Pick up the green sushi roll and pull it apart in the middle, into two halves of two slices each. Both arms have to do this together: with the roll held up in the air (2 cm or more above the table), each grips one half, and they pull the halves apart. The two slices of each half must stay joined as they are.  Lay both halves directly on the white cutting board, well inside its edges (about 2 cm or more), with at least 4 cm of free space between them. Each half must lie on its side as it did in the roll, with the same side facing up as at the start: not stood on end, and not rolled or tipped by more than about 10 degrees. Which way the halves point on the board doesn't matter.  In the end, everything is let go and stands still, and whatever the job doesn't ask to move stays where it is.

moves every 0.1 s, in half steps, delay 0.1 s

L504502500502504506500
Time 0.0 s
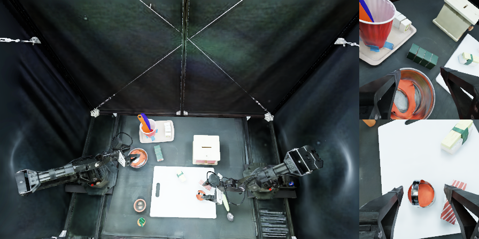C563 R532785285422562497518526595061 L443774338578546542560464428061

L508504499505508512500
L518506501512520527500
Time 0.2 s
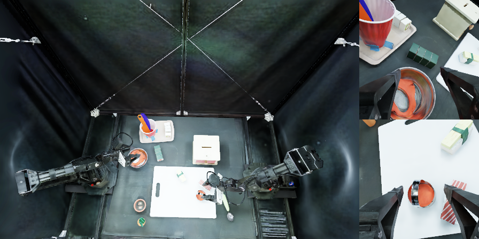C563 R532786285422562497518526595061 L442776338577549541559467427061

L530502502519532537500
L536502503521540544500
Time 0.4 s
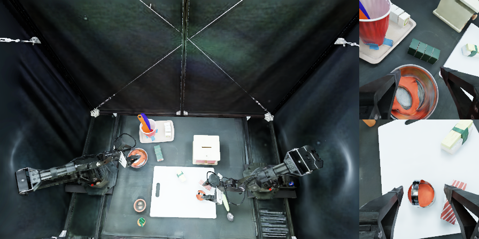C563 R532786285422562497518526595061 L444777337575555537556477420061

L540502503521544544500
L540502503521546544500
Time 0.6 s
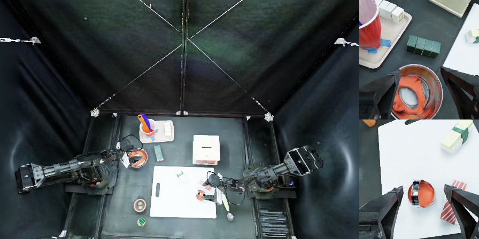C563 R532786285422562497518526595061 L447779337571564531546491412061

L540504503521548542500
L542502501523552542500
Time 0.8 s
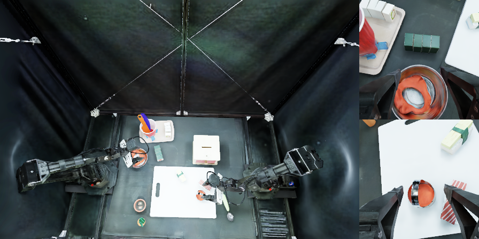C563 R532786285422562497518526595061 L449780338565572525534502406061

L544500501523554540500
L544498499521556538500
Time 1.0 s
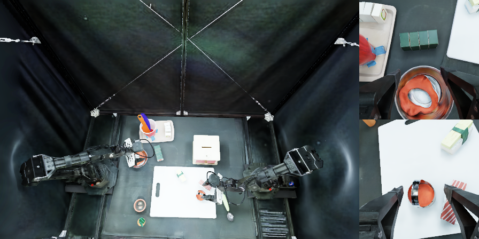C563 R532786285422562497518526595061 L452782337558579520517512402061

L544498501522558536500
L544496499522558536500
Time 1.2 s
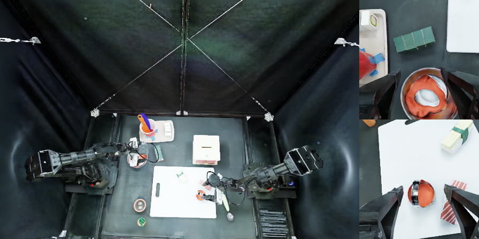C563 R532786285422562497518526595061 L455783338551585515497519402061

L544496499522558536500
L544498499520558535500
